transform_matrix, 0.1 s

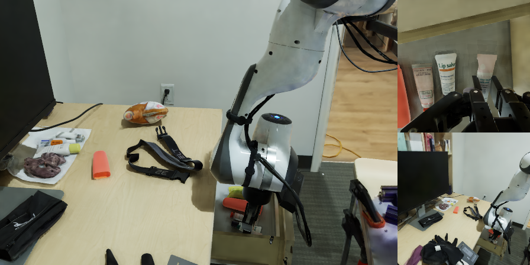R 364 -271 -162, 12 2 -99, 15 99 3, 17. Camera 315 563 631, 18 -84 -51, -98 -21 0
matrix: -0.982 0.146 0.118 0.364 0.149 0.989 0.015 -0.271 -0.114 0.033 -0.993 -0.162; gripper: 0.017

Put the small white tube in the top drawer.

matrix: -0.982 0.136 0.129 0.372 0.135 0.991 -0.018 -0.285 -0.131 0.000 -0.991 -0.176; gripper: 0.000
